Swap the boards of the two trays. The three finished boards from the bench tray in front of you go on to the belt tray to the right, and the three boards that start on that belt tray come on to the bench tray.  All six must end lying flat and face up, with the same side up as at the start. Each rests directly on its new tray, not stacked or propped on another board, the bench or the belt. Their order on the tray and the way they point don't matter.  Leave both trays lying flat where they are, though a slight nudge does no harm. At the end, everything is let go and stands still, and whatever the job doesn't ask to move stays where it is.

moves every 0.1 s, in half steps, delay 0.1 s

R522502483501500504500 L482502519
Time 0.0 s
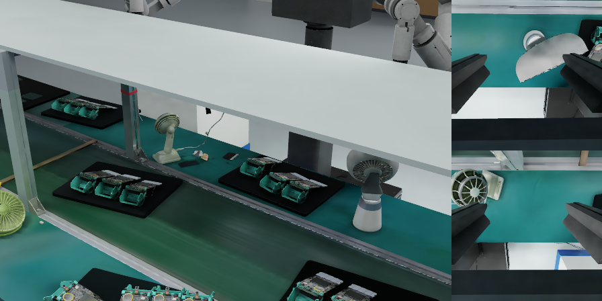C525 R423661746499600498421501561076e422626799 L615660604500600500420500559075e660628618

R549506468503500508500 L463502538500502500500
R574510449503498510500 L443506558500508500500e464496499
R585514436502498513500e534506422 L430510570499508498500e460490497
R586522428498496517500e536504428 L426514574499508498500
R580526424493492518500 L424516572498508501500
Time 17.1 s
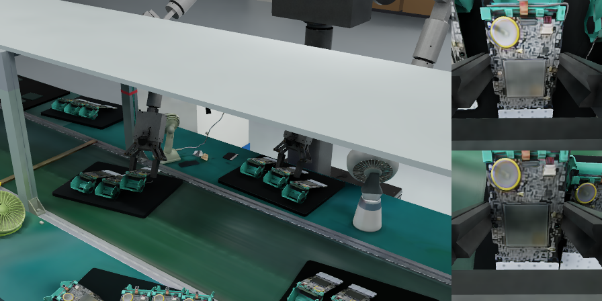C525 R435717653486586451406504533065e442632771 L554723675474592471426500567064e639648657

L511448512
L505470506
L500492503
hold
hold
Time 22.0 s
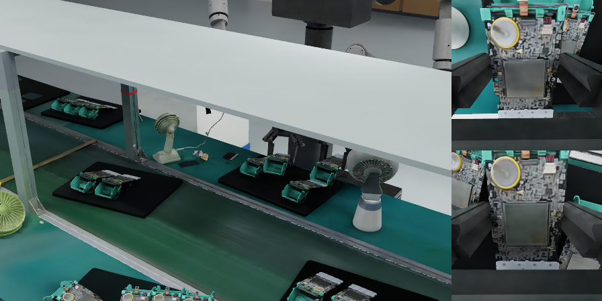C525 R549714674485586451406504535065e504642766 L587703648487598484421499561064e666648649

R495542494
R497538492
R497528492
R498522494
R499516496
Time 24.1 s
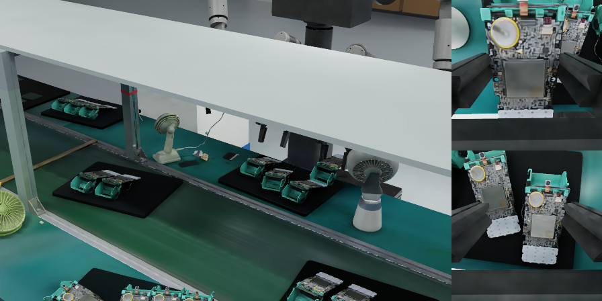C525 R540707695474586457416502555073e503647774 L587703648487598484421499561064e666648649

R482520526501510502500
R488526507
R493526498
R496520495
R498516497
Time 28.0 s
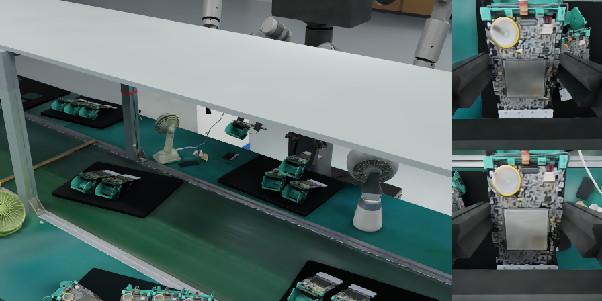C525 R518696708462581455422498563065e490651780 L561705661482596478421499561064e643649659

R400454520494504509490 L401502552494500505490
R397458513496504511490 L403502554494502505490
R394468495496502508490 L403502554494502505490e413466518
R393478481 L404504552494500505490e411460515
R395492464500500503490 L403510548495502504490
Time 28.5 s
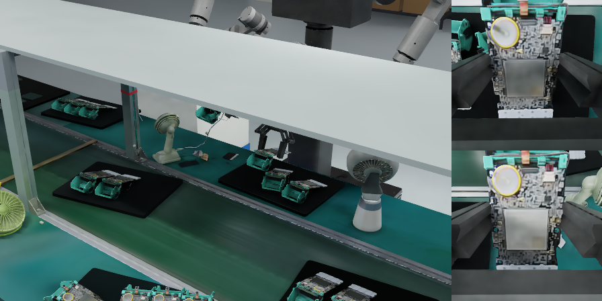C525 R492685711455576453424494564065e471649782 L537706675478594472421500561064e621644668

R401500452501498502490 L404514552495502504490
R410514440502496499490 L415528544
R414522432500494497490 L424540535498500504490e430446513
R423530428500490497490 L452548513e448456491
R429536423500490497490 L473548491
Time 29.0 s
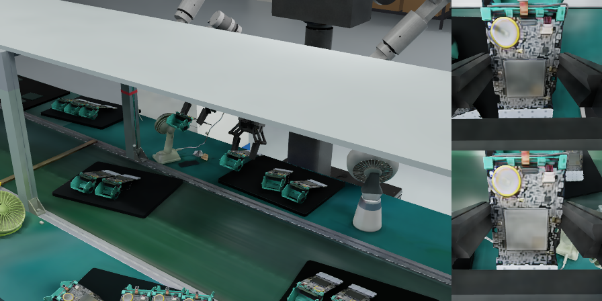C525 R469688696458576451420494560065e452644784 L515714686475592470421499561064e603634676

R438542419499488496490 L489542488
R444546417501488494490 L492532493
R452548416502488493490 L496522495e486486491
R456548413503486490490e488482477 L496516495e486484488
R461550412507488490490 L498508491499502498514
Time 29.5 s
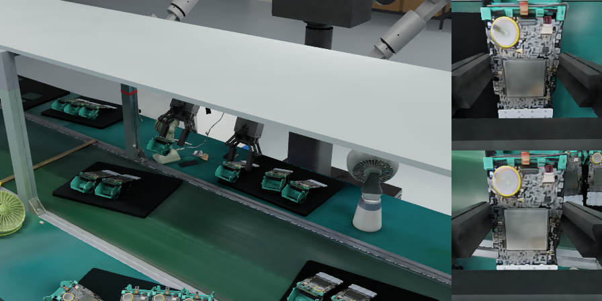C525 R454700674467579448414497550065e442638782 L513723684475592470421499561064e600630675

R466554413510490487490 L504504492500500500510
R476558415509490488490 L504502495500500500509
R478564421510490490490 Le489488486
R487562447505494494490 Le485484484
R493554468 L498498497
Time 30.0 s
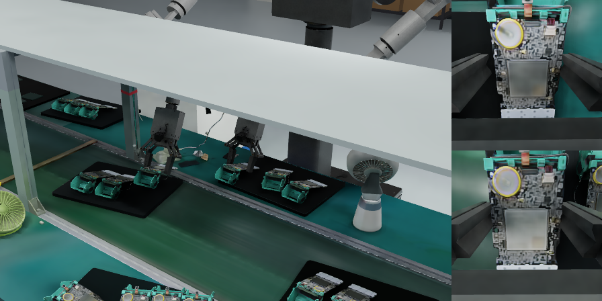C525 R445716653479586453409501541065e445632769 L513725683476592469421500562072e599629673

R498546484
R499534488
R500522493
R501516494 Le486484485
R496510501502500499514e513506498 Le485482484
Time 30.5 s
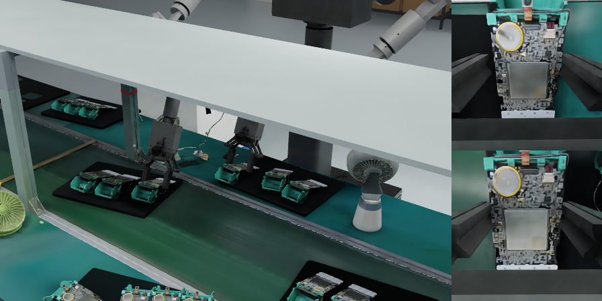C525 R444725650480586453409502541065e450633765 L513724683476592469421500562072e598628672

R492504503502500499510e508506504 L498498497
R495500504500500500509
hold
hold
hold
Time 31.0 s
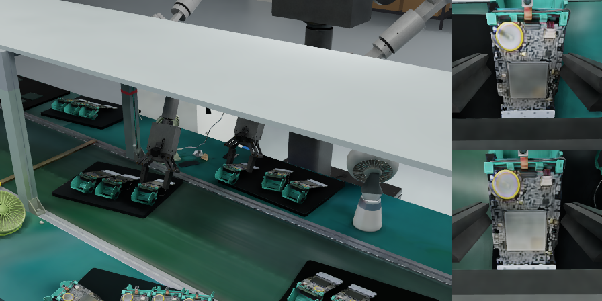C525 R443726650480586453409502541073e451633765 L513724683476592469421500562072e596626670

hold
hold
hold
hold
R503478508 L506474505
R505454514 L514450512
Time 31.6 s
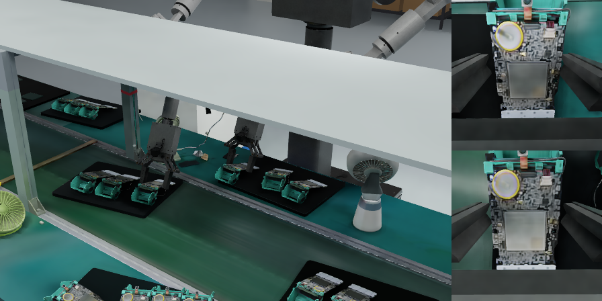C525 R444725650481586453409502541073e450633766 L513723683476592469421500562072e596626669

R487440522500502503500 L542442509500490500500
R470436530499502506500 L567442502500482497500
R438448534500504510500 L588456494501478494500e519504458
R412464536499506516500 L599468488504474495500e526510458
R404476535499504516500 L604476482502472493500
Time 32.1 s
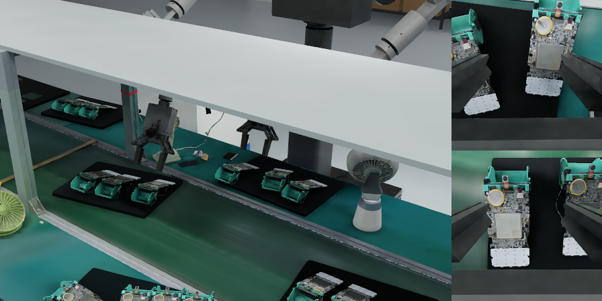C525 R436711657475584453410497543073e442632772 L528710684482593468413500550072e599626661

R404484532498502514500 L604480484502472493500
R426502521497502510500 L579498485502480496500
R450520510 L555514483503486498500
R474526499 L526524485502492499500
R489526496e515510496 L506530488
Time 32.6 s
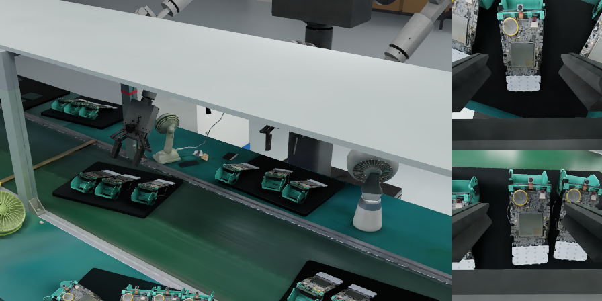C525 R417710662467581452411490545073e435631779 L549709680492594467406503533072e608632655

R495520496e516510495 L500524493e498494491
R499516496 L501516494e496492491
R498508497 L498508494
L499502498
hold
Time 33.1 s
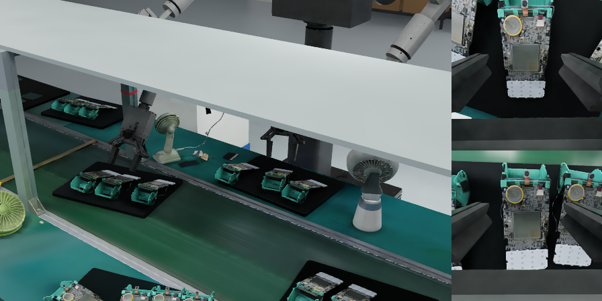C525 R415715661467581452411490545073e437633778 L549713679492594467405503532072e609632654

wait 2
R498520494500498503500 L498520494
R492538486 L496540491
R492544486 L496544488
R493540488 L496542488
R494530489 L499534488
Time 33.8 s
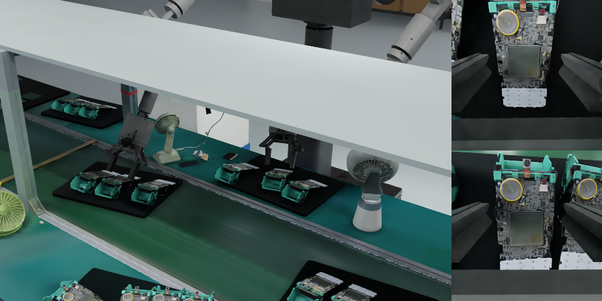C525 R413722659466581452411489544073e440633776 L548720677492594467405503532072e610633654

R494524492 L500526493
R496518495 L499518496
R499514496 L499514496e493494498
R500508497500500500482 L500506497500500497482e494492495
R502502499500500500482 L499500498500500497482
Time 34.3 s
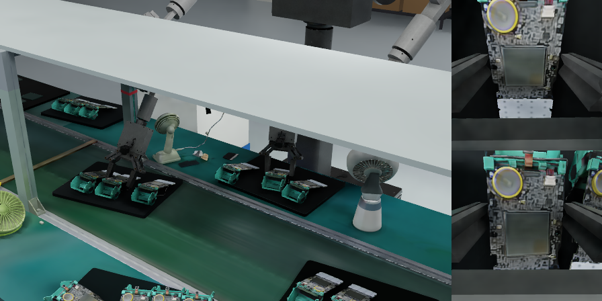C525 R412728658466581452411489544071e443634773 L548726675492594467405503532071e611633654

R500500500500500500486 L500500500500500500486
R500500500500500500491 L500500500500500500491
R500500500500500500491 L500500500500500500491
R500500500500500500491 L500500500500500500491
R496496505 L502480506
R493494508 L503460510
R497480510 L504450512
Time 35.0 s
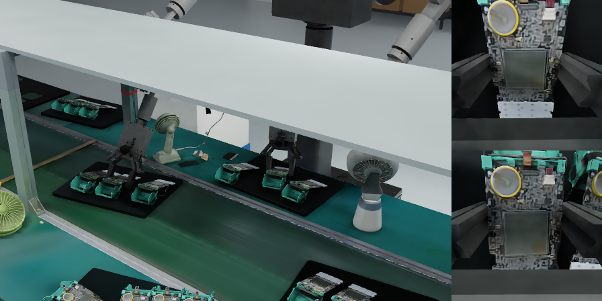C525 R412727658466581452411489544065e442633773 L548724675493594467405504532064e610632654

R503468510 L505448514
R504456512 L502470509
R504450515 L500492503
R500470510
R498492504
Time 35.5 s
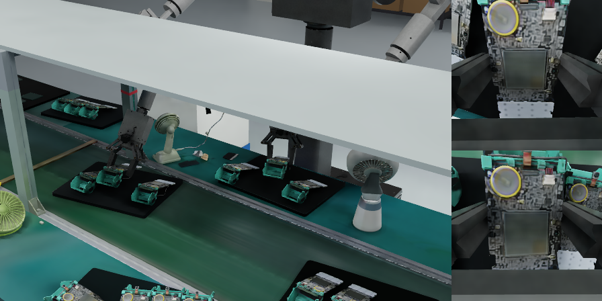C525 R413718661466581452411489544065e438633778 L549716678493594468405504532064e608631653

hold
hold
L502476506
L505450514500502500490
L506454511498512501490
L505468504498518501490
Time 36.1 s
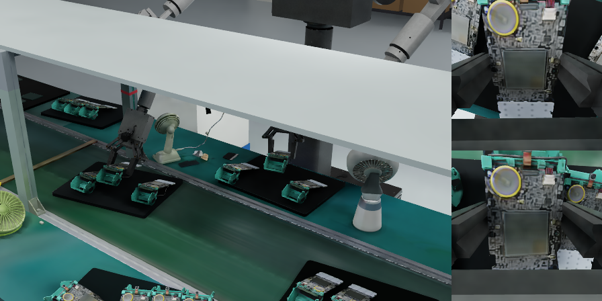C525 R413717661466581451411489544065e437633778 L549710680492594468406504534064e608630652

L512490489500526500490
L517506480500534500490
L528526464498530501490
L533540457501526502490
L518556464500514500490
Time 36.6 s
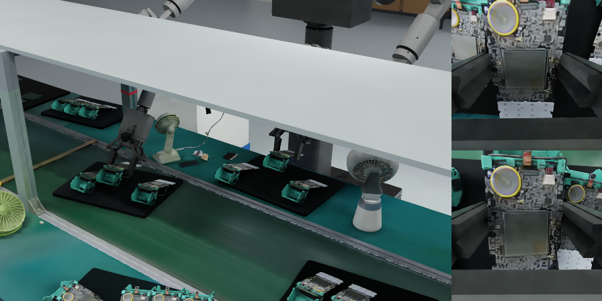C525 R413717661466581452411489544065e437633778 L554710675483594470417503556064e614629643

L499566473
L495554486
L496538491
L495526494
L496520495
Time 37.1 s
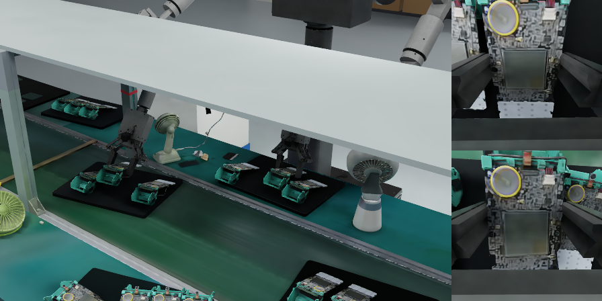C525 R413717661466581452411489544065e437633778 L554723670482594471420503559064e620631639

L497510500500502500514
L498502501500502500510
L500500500500500500509
hold
hold
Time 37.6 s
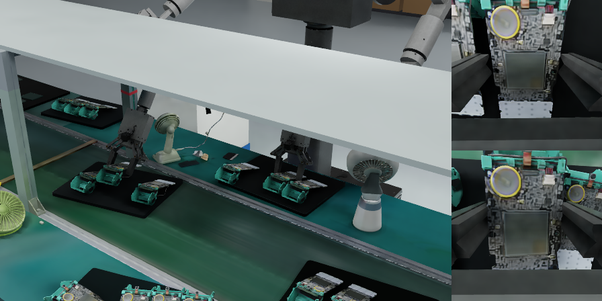C525 R413717661466581452411489544065e437633778 L554725669482594471420504560072e620631639

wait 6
L505472506
L511444514
L528430497503504500500
L546428478504506502500
L561442449504506502500
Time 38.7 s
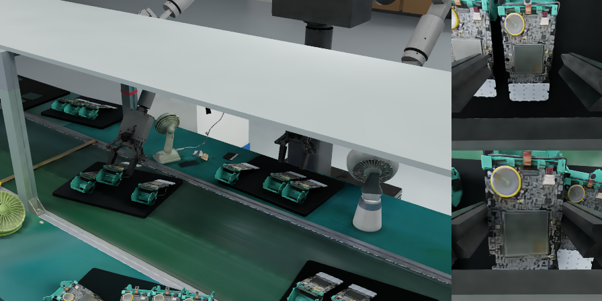C525 R413717661466581452411489544065e437633778 L558714670481594473421502562072e622629635

L571454434504510502500e598488431
L556478438501508502500e593496450
L539502453503504500500
L517520472
L502530483
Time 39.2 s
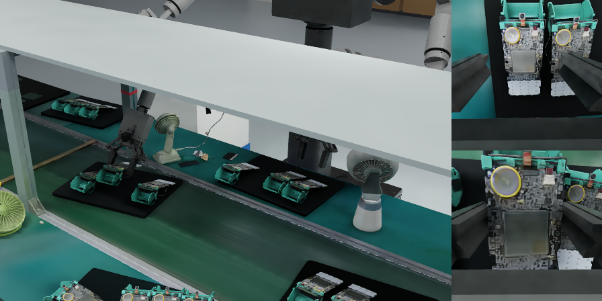C525 R413717661466581452411489544065e437633778 L571707657478595477425499567072e640626622

L495526494e514518515
L496518495e515520516
L500510500
hold
hold
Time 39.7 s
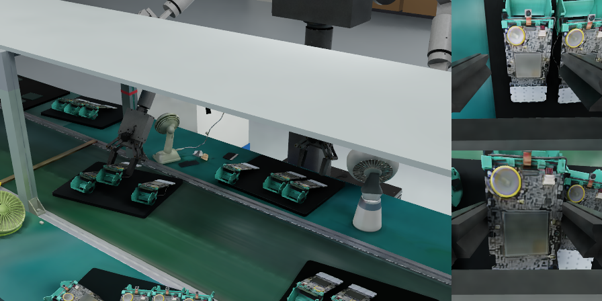C525 R413717661466581452411489544065e437633778 L571712655479595477425499567072e644629623

hold
L495520496498498501500
L490538493
L490544493
L490542493499498498500
L492534493e503516518
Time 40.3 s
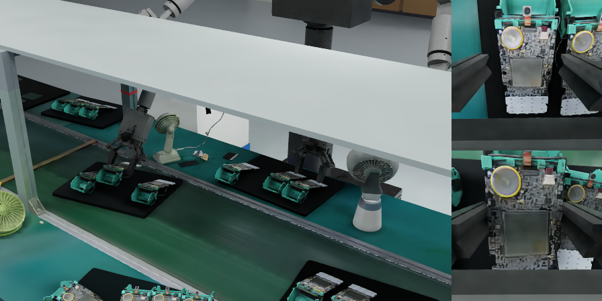C525 R413717661466581452411489544065e437633778 L569719653478595476424499565072e644630624

L494524495e508514514
L498518497
L497514500
L497508500500500500482
L500502500500500500482
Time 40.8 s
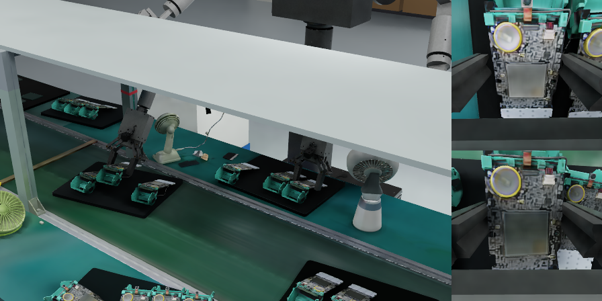C525 R413717661466581452411489544065e437633778 L567724652479595475424500565071e645632627

L500500500500500500486
L500500500500500500491
L500500500500500500491
L502500499500500500491
L503494498
L504488495
L504476499
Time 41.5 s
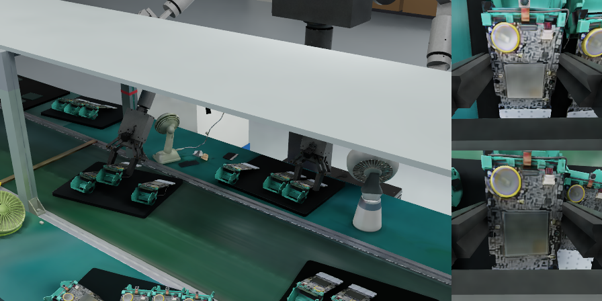C525 R413717661466581452411489544065e437633778 L568724653479595476424500565064e645632627

L506466505
L507456510
L508450511
L506470505e506506505
L501492502e510508507
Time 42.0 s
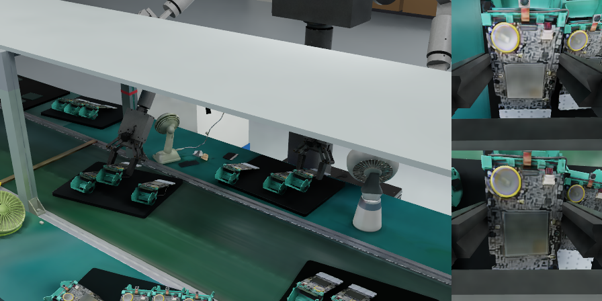C525 R413717661466581452411489544065e437633778 L569714654479595476425500566064e644631625

hold
hold
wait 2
R512478513500500503490 L505482504
R525458526501500504490 L509462506
R550446533498502507490 L524460499503498498490
